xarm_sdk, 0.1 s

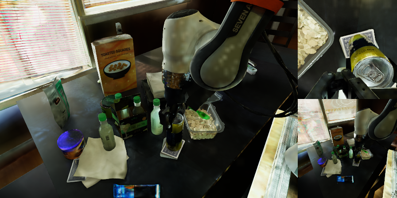R 383 109 131, -1 0 -100, 7 100 0, 58. Camera 178 490 560, 51 -62 -60, -79 -61 -4
arm.set_servo_cartesian([383.3, 109.0, 131.5, -179.9, -0.4, 175.8])
arm.set_gripper_position(559)

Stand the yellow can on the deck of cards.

arm.set_servo_cartesian([383.2, 109.3, 131.5, -179.9, -0.2, 175.8])
arm.set_gripper_position(166)
